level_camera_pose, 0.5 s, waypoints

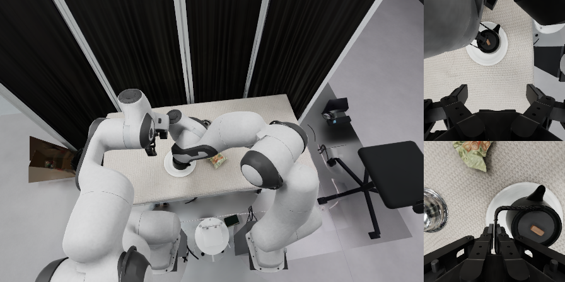R -115 1038 535, 6 99 11, -48 13 -87, 4. L -225 842 442, 2 100 3, 4 3 -100, 85. Camera 1157, 2 88 48, 100 -2 0
R471759384506599511452513413004 L444710360502600503504503400085

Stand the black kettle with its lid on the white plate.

R470761385507599512451514414000
